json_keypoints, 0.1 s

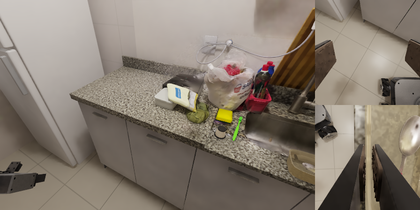R 322 -560 232, 27 15 -95, 87 -46 17, 6. L 366 459 196, 56 4 -83, 3 -100 -3, 78. Base. Camera 81 -1 716, 82 0 -58, 0 -100 -1
{"right": {"points": [289.8, -577.8, 345.7, 310.9, -554.1, 229.3, 333.3, -566.0, 233.8]}, "left": {"points": [299.1, 454.2, 295.4, 367.8, 410.4, 194.7, 364.9, 508.3, 197.7]}, "base": [0.0, 0.0, 0.000]}

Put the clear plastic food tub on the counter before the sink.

{"right": {"points": [289.8, -578.1, 345.6, 300.5, -548.9, 227.1, 343.9, -571.9, 235.8]}, "left": {"points": [299.1, 454.1, 295.4, 367.9, 410.5, 194.6, 365.0, 508.4, 197.8]}}
